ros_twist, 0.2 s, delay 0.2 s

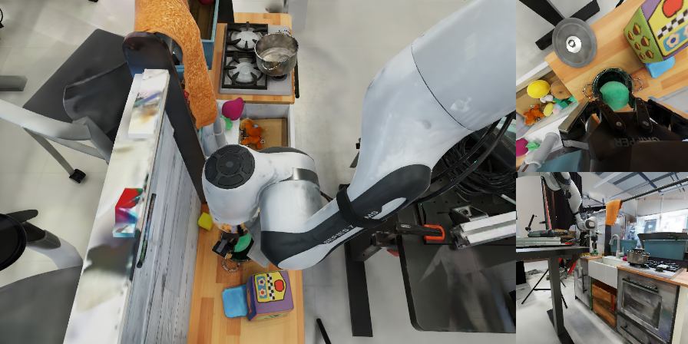R 670 153 46, 1 0 -100, 44 90 1, 57. Camera 619 362 786, 2 -46 -89, -100 -6 1

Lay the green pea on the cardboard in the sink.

twist: {linear: {x: -0.030, y: -0.146, z: 0.019}, angular: {x: -0.06, y: 0.02, z: 0.04}}
gripper: {position: 0.016}
